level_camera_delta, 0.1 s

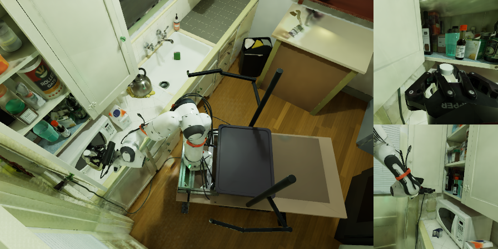R -588 1242 455, -99 2 15, 15 3 99, 39. Camera 1644, 0 89 46, 100 0 0

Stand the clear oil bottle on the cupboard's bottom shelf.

R444423500505494500461
